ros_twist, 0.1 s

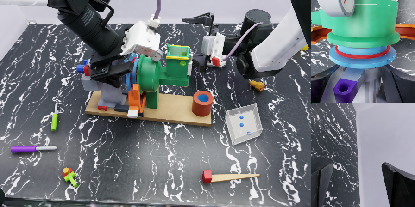R 495 -50 106, 14 99 1, 34 -6 94, 90. L 320 106 120, 19 -48 -86, -96 8 -25, 62. Camera -104 -8 483, 67 5 -74, 6 -100 -2

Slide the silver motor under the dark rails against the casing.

right_twist: {linear: {x: 0.000, y: 0.000, z: 0.000}, angular: {x: 0.00, y: 0.00, z: 0.00}}
right_gripper: {position: 0.090}
left_twist: {linear: {x: -0.002, y: -0.026, z: 0.005}, angular: {x: 0.00, y: 0.00, z: 0.00}}
left_gripper: {position: 0.021}
